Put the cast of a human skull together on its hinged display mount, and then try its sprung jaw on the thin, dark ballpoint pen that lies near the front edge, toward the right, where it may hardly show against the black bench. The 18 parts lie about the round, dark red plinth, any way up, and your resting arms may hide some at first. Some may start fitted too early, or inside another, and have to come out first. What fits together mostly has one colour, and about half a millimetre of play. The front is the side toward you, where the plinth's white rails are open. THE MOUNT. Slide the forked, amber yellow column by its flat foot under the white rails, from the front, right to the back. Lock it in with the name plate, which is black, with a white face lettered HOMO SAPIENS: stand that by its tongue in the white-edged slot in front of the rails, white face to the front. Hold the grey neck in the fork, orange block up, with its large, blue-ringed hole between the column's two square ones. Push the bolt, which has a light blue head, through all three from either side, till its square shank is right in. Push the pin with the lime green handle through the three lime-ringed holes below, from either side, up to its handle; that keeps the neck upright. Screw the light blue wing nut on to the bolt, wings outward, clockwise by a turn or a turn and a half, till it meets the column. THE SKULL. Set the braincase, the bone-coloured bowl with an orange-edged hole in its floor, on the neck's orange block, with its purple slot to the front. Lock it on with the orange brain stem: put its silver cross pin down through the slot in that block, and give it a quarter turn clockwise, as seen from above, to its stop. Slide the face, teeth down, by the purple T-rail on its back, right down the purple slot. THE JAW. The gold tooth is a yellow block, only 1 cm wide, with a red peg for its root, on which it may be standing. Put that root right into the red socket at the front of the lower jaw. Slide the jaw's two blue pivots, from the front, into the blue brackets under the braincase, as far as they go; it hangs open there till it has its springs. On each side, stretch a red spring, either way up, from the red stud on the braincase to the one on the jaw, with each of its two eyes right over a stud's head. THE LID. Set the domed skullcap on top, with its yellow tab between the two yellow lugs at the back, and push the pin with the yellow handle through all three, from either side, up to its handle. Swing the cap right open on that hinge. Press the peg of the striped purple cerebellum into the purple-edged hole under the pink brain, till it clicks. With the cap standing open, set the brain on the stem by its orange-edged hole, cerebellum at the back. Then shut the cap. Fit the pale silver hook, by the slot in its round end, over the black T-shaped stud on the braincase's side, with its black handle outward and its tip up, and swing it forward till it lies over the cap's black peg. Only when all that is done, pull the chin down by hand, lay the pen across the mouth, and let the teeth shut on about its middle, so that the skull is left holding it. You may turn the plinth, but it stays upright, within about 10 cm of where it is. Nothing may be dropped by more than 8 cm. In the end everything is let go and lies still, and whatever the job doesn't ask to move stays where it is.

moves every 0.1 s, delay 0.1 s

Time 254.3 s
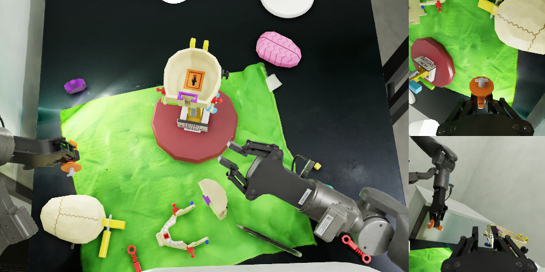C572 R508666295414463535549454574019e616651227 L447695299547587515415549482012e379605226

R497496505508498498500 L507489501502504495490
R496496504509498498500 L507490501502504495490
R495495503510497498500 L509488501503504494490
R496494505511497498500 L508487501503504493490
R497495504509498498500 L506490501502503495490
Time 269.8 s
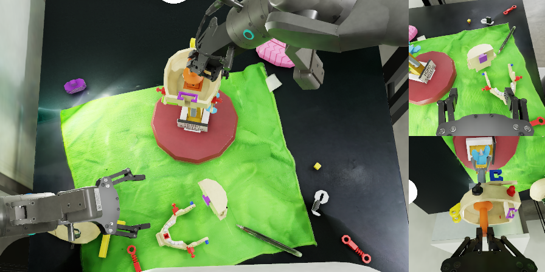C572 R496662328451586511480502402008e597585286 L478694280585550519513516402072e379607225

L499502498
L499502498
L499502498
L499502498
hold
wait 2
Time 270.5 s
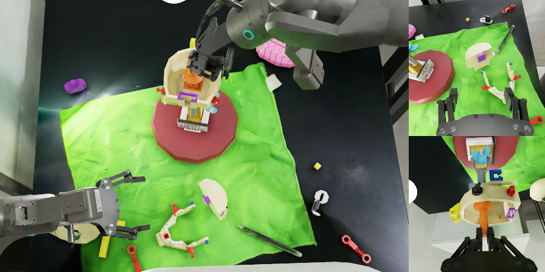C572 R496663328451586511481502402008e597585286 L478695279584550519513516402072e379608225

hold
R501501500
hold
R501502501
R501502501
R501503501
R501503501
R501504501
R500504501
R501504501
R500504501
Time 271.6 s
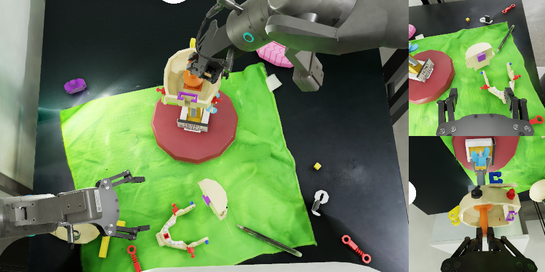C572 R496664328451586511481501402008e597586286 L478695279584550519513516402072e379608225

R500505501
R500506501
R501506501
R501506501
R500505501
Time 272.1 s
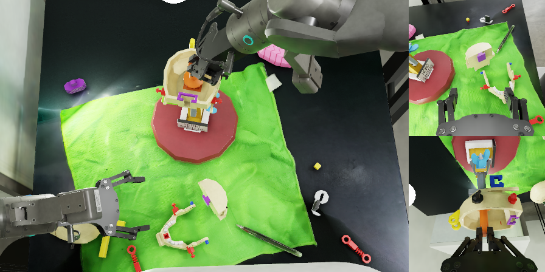C572 R496666328451586511481501402008e597587286 L478695279584550519513516402072e379608225

R500505501
R500505501
R500504501
R500502501
hold
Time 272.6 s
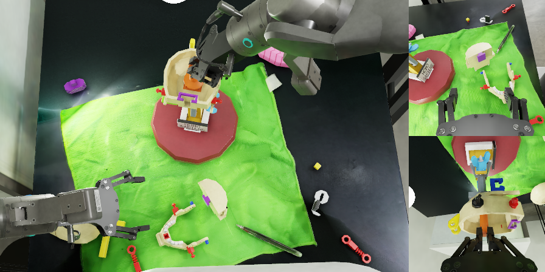C572 R496667328451586511481501402008e597587286 L478695279584550519513516402072e379608225

hold
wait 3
R500501500500507500494
R500501500500515500494
R501501498500518500494
R501501498500518500494
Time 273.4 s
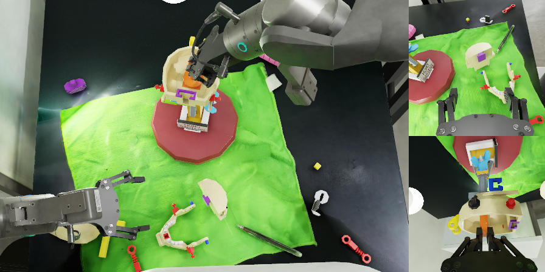C572 R496667329453586519466502406007e597589287 L478695279584550519513516402072e379608225

R501501497500518500494
R500501498500518500494
R500501498500517500494
R500500498500517500494
R500500498500517500494e492509504
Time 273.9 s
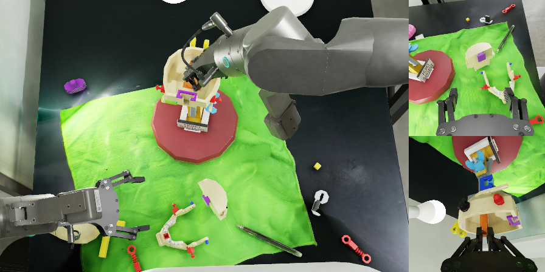C572 R496667329461586532439502421007e597593287 L478695279584550519513516402072e379608225

R499500498500517500494e491510505
R498500498500518501494
R499500498500518501494
R499500498500517501494
R499500498500517500494
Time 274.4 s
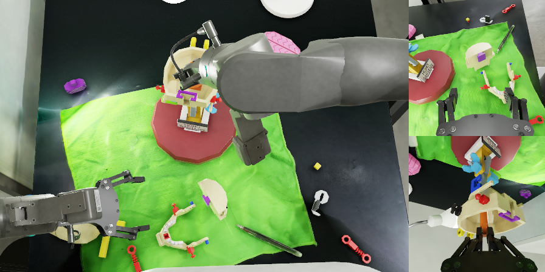C572 R497667329474586545414502448007e590596291 L478695279584550519513516402072e379608225

R499500498500518500494
R498500499500518501494
R498500499500518501494e477485504
R499500499500518500494e475479503
R501500501500517499494
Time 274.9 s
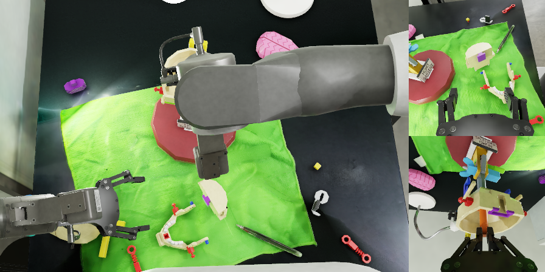C572 R496667329488585551403500477007e582595293 L478695279584550519513516402072e379608225

R500500501500518500494
R500500500500518501494e475485500
R499500499500518501494e472475498
R501500501500518499494
R500500501500517499494
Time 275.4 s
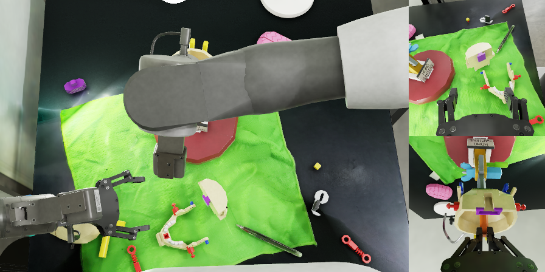C572 R497667329507585552401500514007e568587294 L478695279584550519513516402072e379608225

R500500501500510500494
Re494492498
Re498494499
hold
hold
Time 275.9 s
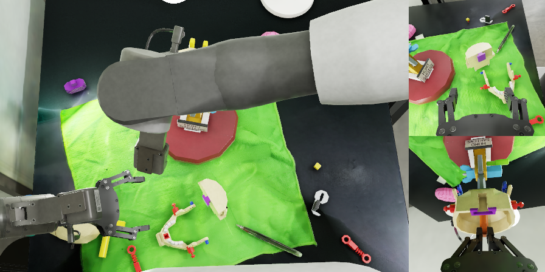C572 R497667329513585550403500525007e561582293 L478695279584550519513516402072e379608225

hold
R500500500500500500514
R500500500500500500510
R499495497500500500507e494483494
R497489494e492476492
R497485494
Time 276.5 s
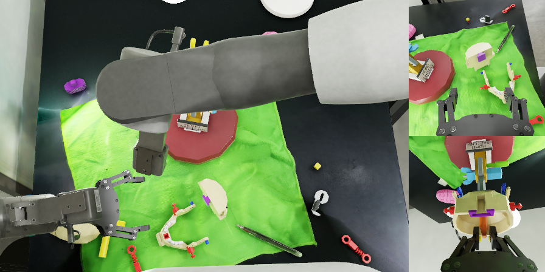C572 R497667328514586549404500526016e561579292 L478695279584550519513516402072e379608225

R499487493501498500500
R499487491500498501500e501479492
R500486491499498501500e501475489
R501489497
R506497497499496502500
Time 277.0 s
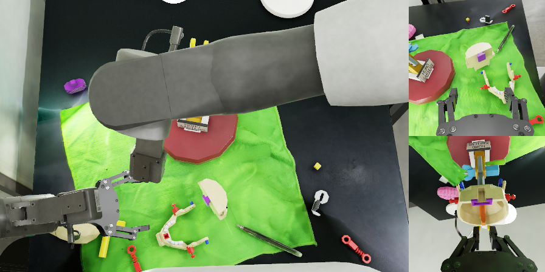C572 R496661324512586550403499524016e561570289 L478695279584550519513516402072e379608225

R511502496498494505500e523489496
R514503496498493506500e528487494
R512502497499494503500
R512503496499495503500
R511503495498493504500
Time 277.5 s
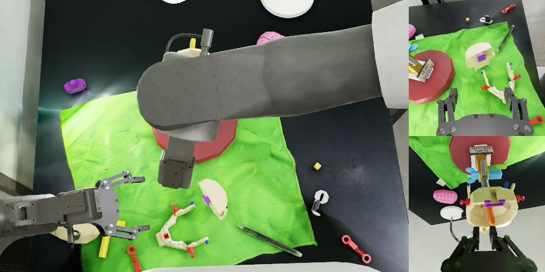C572 R501662322501588548401492515016e570566287 L478695279584550519513516402072e379608225

R514504494498493504500
R510503495499495503500
R510504494499495503500
R511504495499493503500
R514505495499493503500
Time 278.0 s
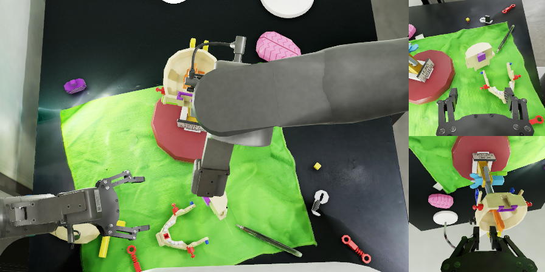C572 R506664320490588546401486504016e582567285 L478695279584550519513516402072e379608225

R510504496500495502500
R510505496500496501500 L506501502496499503500
R511506496499494501500 L511502503492497506500
R513507496499494501500 L517498504492498506500
R510505497500496501500 L513497503495499504500
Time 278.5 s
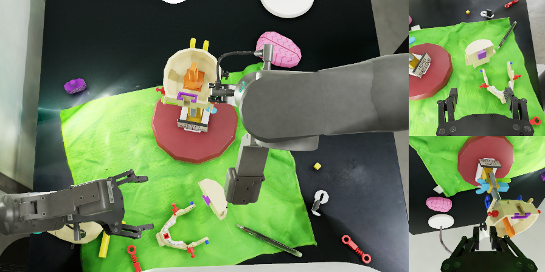C572 R512667318482588543402483495016e591568282 L480696280580557518515509402072e380608227

R509506497500495500500 L513497503495499504500
R510508497500494500500 L513500503493497506500
R511509497499494500500 L516498504493497506500
R508507496499495500500 L513497503495499504500
R508507497499496500500e515510496 L513497503495499505500
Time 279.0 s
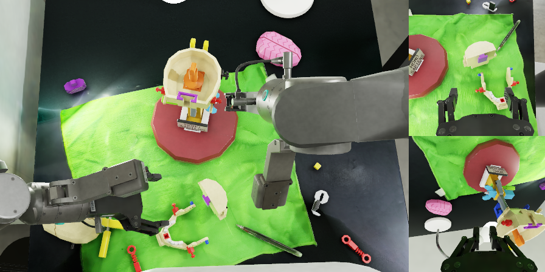C572 R516670317478588541403482485016e598570280 L485697281573567514520499402072e381610233

R510508497499495501500e518513496 L513499504494498507500
R511510496499494501500 L516498504494498507500
R508508496499495500500 L512498503495498505500
R508509495499496500500 L512498502496499505500
R508510496499495500500e517517496 L513499503495498507500
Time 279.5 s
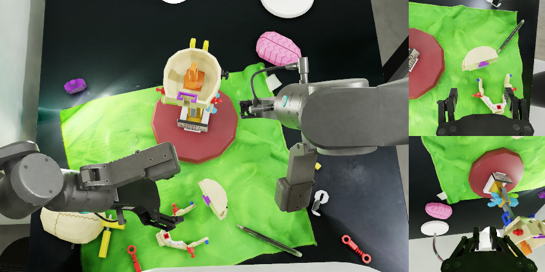C572 R521674316474589538404481477016e604574277 L490698282564576509525491404072e384612242

R510512495499494500500e519521495 L516498503495497508500e512513524
R507508497499496501500 L512497503497498506500e510512517
R507507496499496500500 L513497501497498506500
R508509496499495500500 L512499501497496508500
R510511496499494500500e516518492 L515498501497496508500
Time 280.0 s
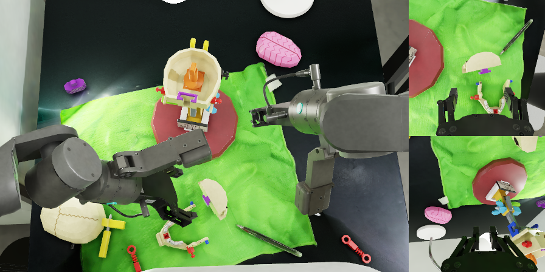C572 R524678314471589535407481470016e610579275 L495698283553585507532488406072e389616251

R509509497499496500500e515520493 L512498500498498506500
R507508498499497500500 L511498502500497506500
R507508498499495500500 L510499502500495508500
R510510497499495500500e513515491 L513498500500495509500
R509508498500497500500e513516491 L511498500501497506500e519500523
